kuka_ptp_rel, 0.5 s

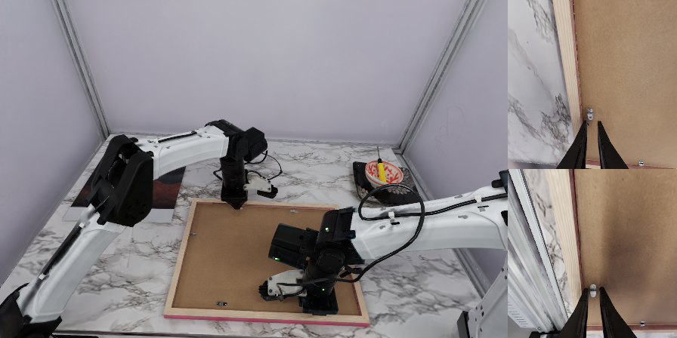R joints 70 102 63 -51 -1 -20, 106 -118 31, 0 0 -100, 100 -1 0, 16. L joints -42 145 131 -71 1 48, 377 53 41, 8 -8 -99, -100 1 -8, 15. Camera -167 24 640, 76 -2 -65, 1 -100 4

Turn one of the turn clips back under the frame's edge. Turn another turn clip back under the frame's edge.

R: PTP_REL {A1 0.23, A2 -0.34, A3 0.11, A4 -0.43, A5 0.12, A6 0.03}
R: GRIP(15.0)
L: PTP_REL {A1 -0.03, A2 0.31, A3 0.44, A4 -0.45, A5 -0.01, A6 -0.07}
L: GRIP(14.6)
